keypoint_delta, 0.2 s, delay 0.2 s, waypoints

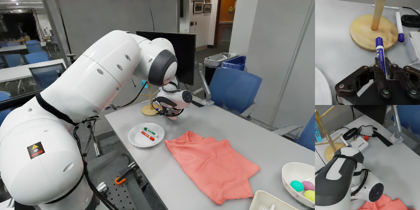R 0 588 926, -38 66 65, 82 -10 57, 17. Camera 639, -3 49 87, 100 6 0

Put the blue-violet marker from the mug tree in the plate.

R421478372512502505484506487
